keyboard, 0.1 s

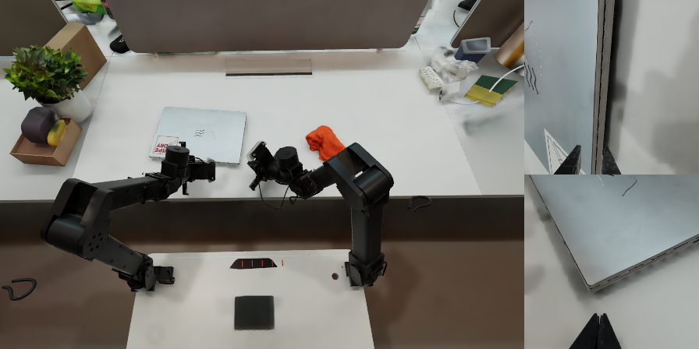R -41 833 486, -74 44 51, 57 1 82, 0. L -244 826 486, 4 71 71, -5 71 -70, 12. Camera 871, 0 88 47, 100 0 0

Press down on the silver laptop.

L> f2 w2 x1
